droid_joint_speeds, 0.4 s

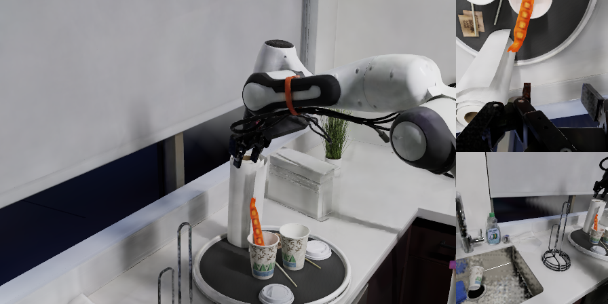R joints -2 8 -12 -95 3 123 -7, 675 -149 353, 32 -5 -95, 14 99 -1, 54. Camera -192 944 886, 61 -72 -34, -76 -65 0

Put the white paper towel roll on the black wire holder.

[-0.17, 0.58, -0.03, 0.79, 0.09, -0.10, 0.06, 0.35]
